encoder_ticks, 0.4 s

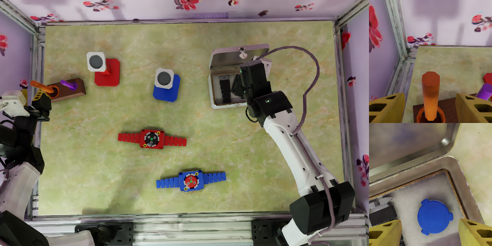R joints 17 122 98 -40 14 30, 506 -196 90, 48 -11 -87, -27 -96 -3, 50. L joints 30 108 55 34 28 9, 481 488 147, 96 1 -29, 1 -100 0, 45. Camera 307 20 862, 9 0 -100, -2 -100 0
2238,3437,3167,1596,2209,2394,50,2389,3273,2670,2437,2364,2152,45

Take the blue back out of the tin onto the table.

2234,3493,3178,1595,2204,2386,50,2396,3250,2656,2438,2368,2153,45
